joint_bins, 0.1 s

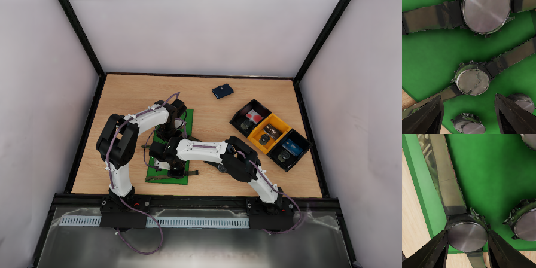R joints 71 127 98 -61 0 -15, 138 94 29, 0 0 -100, 100 -7 0, 39. L joints -30 106 73 -58 0 0, 280 137 54, -2 2 -100, -52 -85 0, 51. Camera -203 19 972, 50 -2 -87, 1 -100 3

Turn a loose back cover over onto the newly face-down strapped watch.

128 128 128 128 128 128 155 128 128 128 128 128 128 138
